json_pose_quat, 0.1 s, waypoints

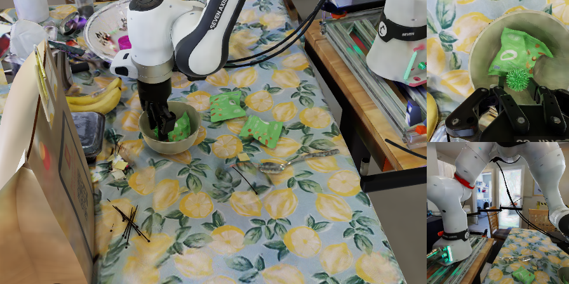R 596 -4 48, 0 0 -100, -27 96 0, 44. Camera 762 1011 998, -20 -69 -70, -96 28 0
{"arm": {"position": [0.596, -0.004, 0.048], "rotation": [0.001, 0.134, -0.991, 0.001], "gripper": 0.044}}

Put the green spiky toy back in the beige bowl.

{"arm": {"position": [0.586, -0.001, 0.098], "rotation": [0.001, 0.141, -0.990, 0.001]}}
